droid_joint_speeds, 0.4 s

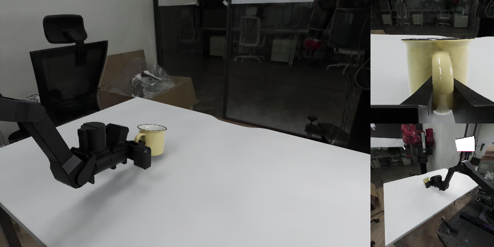R joints 3 151 78 64 3 0, 618 18 64, 99 -1 -14, -1 -100 1, 12. Camera 98 -471 451, 77 48 -42, 52 -85 -2

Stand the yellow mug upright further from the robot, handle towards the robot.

[0.00, 0.02, -0.08, 0.10, 0.00, 0.00, 0.89]
